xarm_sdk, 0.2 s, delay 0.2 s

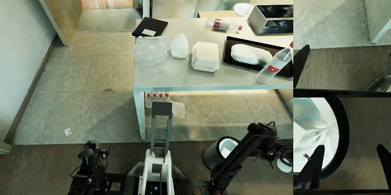R 194 -638 358, 41 2 -91, 6 -100 0, 65. L 134 333 555, 83 -2 -56, -3 -100 -1, 101. Camera -112 43 1477, 54 4 -84, 5 -100 -1
right.set_servo_cartesian([193.7, -638.4, 358.2, 179.9, -23.9, 3.6])
right.set_gripper_position(544)
left.set_servo_cartesian([134.0, 333.3, 555.0, -179.2, -56.1, -2.5])
left.set_gripper_position(850)

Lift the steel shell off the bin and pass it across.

right.set_servo_cartesian([203.3, -633.4, 331.9, 180.6, -23.5, 3.2])
right.set_gripper_position(540)
